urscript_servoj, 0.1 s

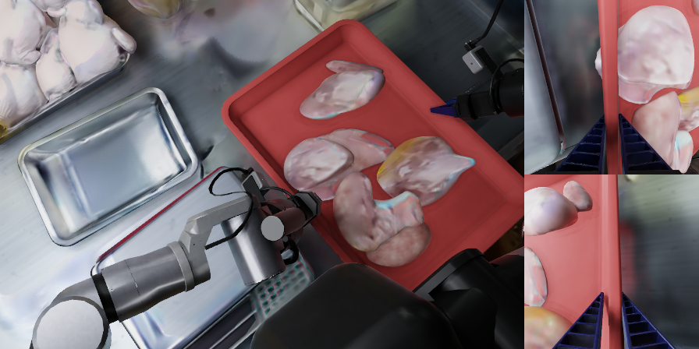R joints 10 -58 -49 -78 -90 90 -121, 284 -567 124, 59 29 -75, 3 -94 -33, 23. L joints -103 28 -86 -105 79 44 -20, 272 -192 126, 9 -53 -84, 2 -85 53, 18. Camera 141 23 1026, 26 -20 -94, -61 -79 0
servoj([0.1733, -1.0048, -0.8556, -1.3551, -1.5664, 1.5675, -2.1123]) # right
rq_move(198) # right
servoj([-1.8006, 0.4909, -1.4993, -1.8281, 1.3769, 0.7727, -0.3415]) # left
rq_move(211) # left

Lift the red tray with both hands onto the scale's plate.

servoj([0.2034, -1.0287, -0.8497, -1.4091, -1.6084, 1.5374, -2.0743]) # right
rq_move(255) # right
servoj([-1.8126, 0.5426, -1.4827, -1.8766, 1.3827, 0.7788, -0.3526]) # left
rq_move(255) # left
